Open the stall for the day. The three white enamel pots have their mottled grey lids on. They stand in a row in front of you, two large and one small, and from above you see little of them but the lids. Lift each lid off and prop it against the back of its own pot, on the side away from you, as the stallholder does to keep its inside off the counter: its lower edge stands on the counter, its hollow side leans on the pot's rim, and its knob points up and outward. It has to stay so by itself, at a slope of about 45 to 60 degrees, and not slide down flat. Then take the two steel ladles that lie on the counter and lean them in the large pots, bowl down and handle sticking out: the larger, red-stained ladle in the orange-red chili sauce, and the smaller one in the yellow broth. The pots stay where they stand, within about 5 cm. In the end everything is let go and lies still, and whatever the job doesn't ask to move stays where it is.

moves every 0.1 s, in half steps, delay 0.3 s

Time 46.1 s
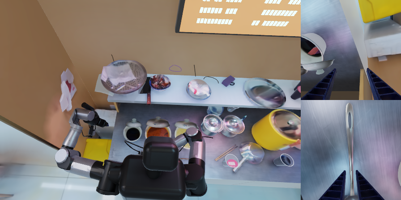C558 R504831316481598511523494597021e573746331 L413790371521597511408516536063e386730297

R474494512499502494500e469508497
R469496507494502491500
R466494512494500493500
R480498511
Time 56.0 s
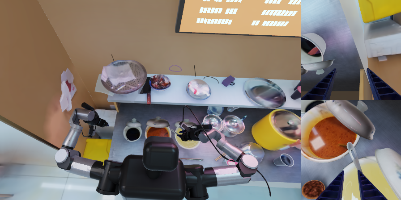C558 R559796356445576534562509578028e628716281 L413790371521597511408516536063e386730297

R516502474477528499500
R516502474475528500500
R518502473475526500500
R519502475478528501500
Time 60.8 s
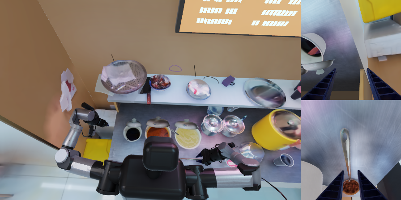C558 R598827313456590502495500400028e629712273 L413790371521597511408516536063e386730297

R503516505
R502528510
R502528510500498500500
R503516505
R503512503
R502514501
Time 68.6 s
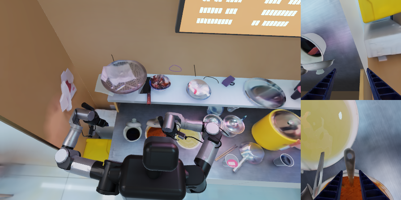C558 R548799346528596490457504410033e593718329 L413790371521597511408516536063e386730297

R548430501505504521500e579440434
R548452501505500519500
R555472498504502518500
R559482499504502518500
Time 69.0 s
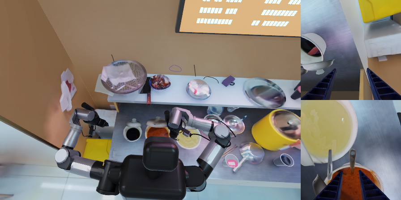C558 R552783346518598492456500410033e601709322 L413790371521597511408516536063e386730297

R561490498502502518500
R562494500504502516500
R562494500504504516500
R562494500502504516500
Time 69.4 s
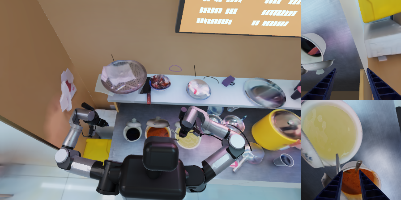C558 R564777346504600495456497410033e615704308 L413790371521597511408516536063e386730297

R564494502502504516500
R564494502504504516500
R564492502504504516500
R562492502502504516500
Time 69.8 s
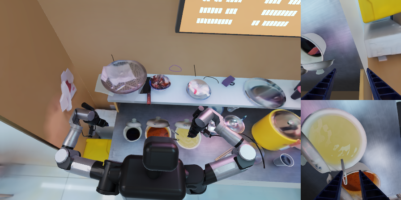C558 R576776346492600497457494410033e622702293 L413790371521597511408516536063e386730297

R540498503500504510500
R533500503502504508500
R535496502502502510500
R541496501500504508500
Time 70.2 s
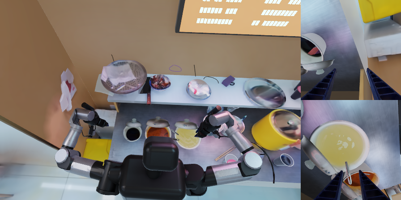C558 R588774346482598499457491410033e625700284 L413790371521597511408516536063e386730297

R527498500499504506500
R520500499501504506500
R518500500
R521500501501502504500
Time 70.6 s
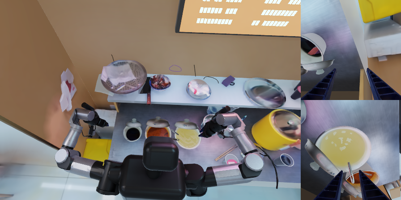C558 R595773346476597500457489410033e625700281 L413790371521597511408516536063e386730297

R515498501
R514500499499502502500
R512500499
R512500499499502504500
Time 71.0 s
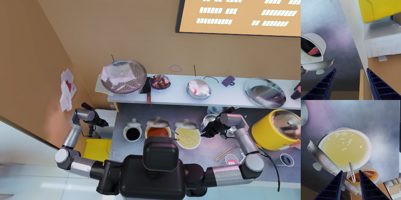C558 R599773346473596501457489410033e626699280 L413790371521597511408516536063e386730297

R510500500
R508500500
hold
hold
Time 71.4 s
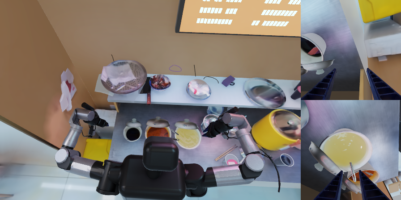C558 R601773346471596501457488411033e626699280 L413790371521597511408516536063e386730297

hold
hold
hold
hold
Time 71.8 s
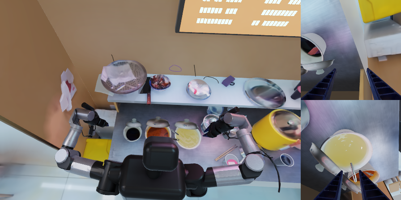C558 R602773346471596501456488411033e626700280 L413790371521597511408516536063e386730297

hold
hold
hold
hold
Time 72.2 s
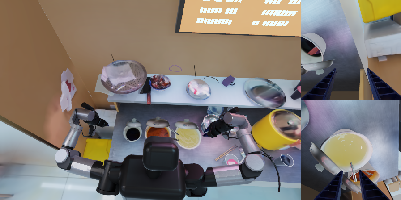C558 R602773346470596501456487411033e626700280 L413790371521597511408516536063e386730297

hold
hold
hold
hold
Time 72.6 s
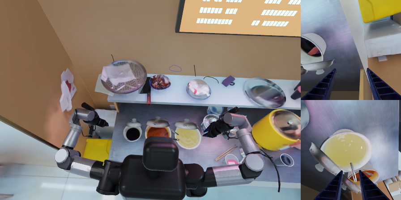C558 R602773346470595501456487411033e626700280 L413790371521597511408516536063e386730297

done
